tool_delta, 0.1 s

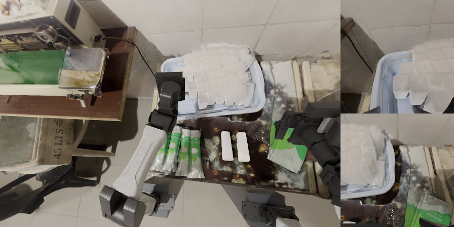R 303 547 84, 7 67 74, 100 -1 -8, 74. L -99 603 273, -4 48 87, 100 10 -1, 56. Camera 764, -17 95 25, 98 18 0

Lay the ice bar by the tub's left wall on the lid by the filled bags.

R500500500 L505502503498502496501
